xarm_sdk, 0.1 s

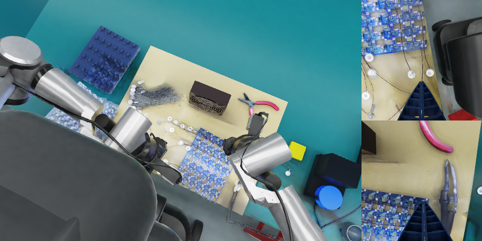R 314 -241 26, 21 2 -98, 9 -100 0, 0. L 171 -18 26, -5 -25 -97, -98 19 0, 0. Camera 147 -111 893, 20 9 -98, 41 -91 0
right.set_servo_cartesian([313.8, -240.5, 26.5, 179.9, -12.0, 5.2])
right.set_gripper_position(0)
left.set_servo_cartesian([170.8, -17.6, 25.9, -179.8, -14.9, -101.2])
left.set_gripper_position(3)

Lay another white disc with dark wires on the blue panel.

right.set_servo_cartesian([311.8, -240.6, 24.5, 180.0, -11.6, 5.2])
left.set_servo_cartesian([170.0, -17.1, 16.7, -179.9, -15.0, -101.2])
left.set_gripper_position(0)
